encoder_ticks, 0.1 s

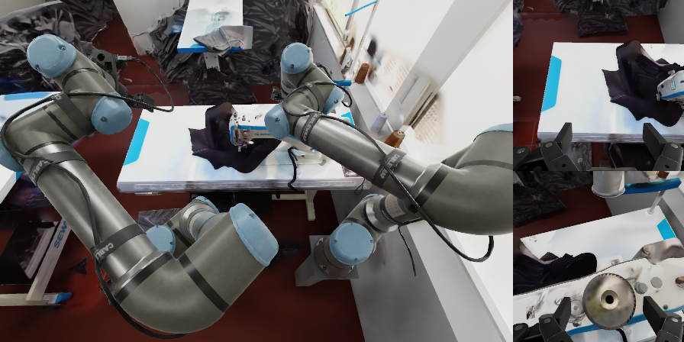R joints -47 -80 -110 -65 68 54, 508 -151 310, 45 -12 -88, -25 -97 0, 87. L joints -45 -54 -111 -85 71 40, 374 362 417, 48 -1 -87, 1 -100 1, 87. Camera -172 -19 928, 52 1 -85, -1 -100 -2
1509,1138,799,1312,2825,2661,87,1538,1435,790,1079,2859,2507,87

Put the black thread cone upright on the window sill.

1502,1130,792,1329,2827,2654,87,1538,1435,790,1079,2859,2507,88
